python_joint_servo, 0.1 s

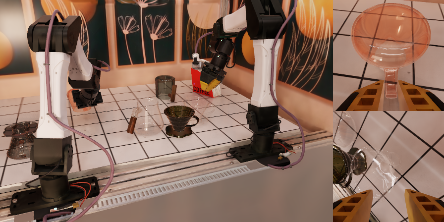R joints -4 99 79 -76 -27 -44, 296 -260 121, -5 46 -89, 58 -71 -40, 42. L joints -22 111 58 12 -23 -19, 470 183 51, 79 10 -61, 13 -99 1, 15. Camera -615 256 467, 86 -33 -39, -36 -93 1
right.servo_j([-0.078, 1.734, 1.375, -1.321, -0.476, -0.774])
right.gripper.move(0.042)
left.servo_j([-0.386, 1.930, 1.010, 0.203, -0.401, -0.336])
left.gripper.move(0.015)

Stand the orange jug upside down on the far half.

right.servo_j([-0.052, 1.725, 1.288, -1.199, -0.473, -0.695])
left.servo_j([-0.385, 1.929, 1.012, 0.193, -0.401, -0.336])
left.gripper.move(0.053)
